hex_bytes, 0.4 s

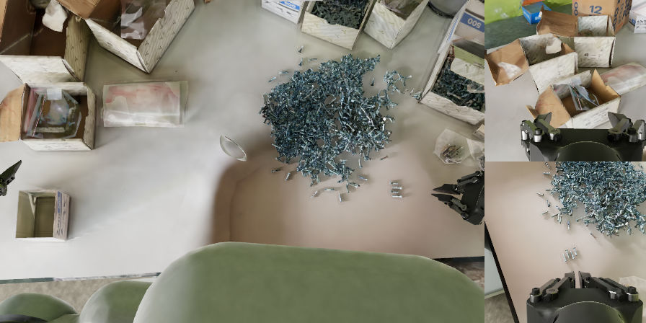R 375 928 146, -33 92 23, 37 -10 92, 10. L -453 876 213, 33 61 72, 90 3 -43, 89. Camera 1021, 0 98 22, 100 0 0

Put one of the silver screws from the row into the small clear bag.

8117A89189456C2619E78800800800800800800000
